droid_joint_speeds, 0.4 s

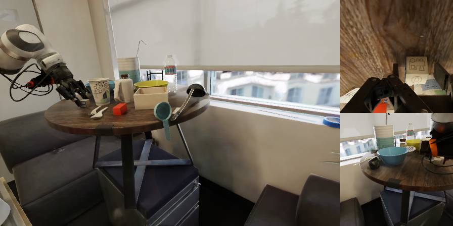R joints -26 -33 56 -151 -6 133 90, 403 115 22, 25 -43 -86, 86 51 0, 56. Camera 70 -618 206, 74 58 -34, 60 -80 -5

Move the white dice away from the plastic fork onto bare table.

[0.00, 0.00, 0.00, 0.00, 0.00, 0.01, 0.00, 0.82]
